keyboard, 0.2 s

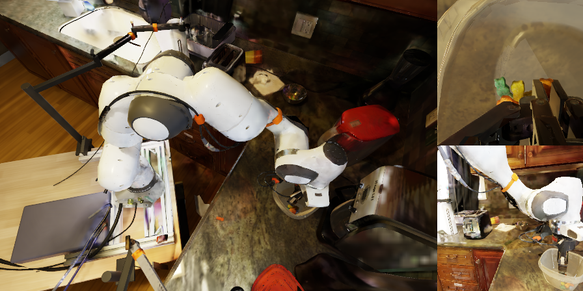R 291 826 259, -3 100 -4, 72 5 69, 11. Camera 1067, 0 85 52, 100 0 0

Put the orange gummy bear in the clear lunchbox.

> f2 x11
